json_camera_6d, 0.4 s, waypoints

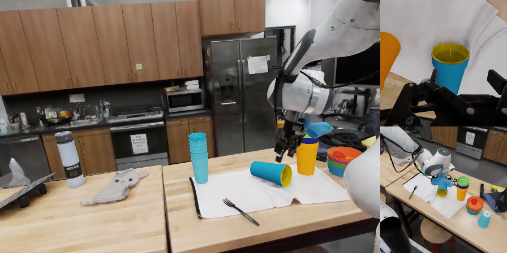R 366 128 847, -11 92 37, -78 15 -61, 88. Camera 494, -10 -96 -25
{"arm": {"position": [0.366, 0.128, 0.847], "rotation": [0.614, 0.358, -0.704, -0.781, 0.147, -0.607], "gripper": 0.088}}

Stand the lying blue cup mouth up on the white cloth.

{"arm": {"position": [0.346, 0.138, 0.902], "rotation": [0.612, 0.384, -0.691, -0.780, 0.148, -0.608], "gripper": 0.088}}
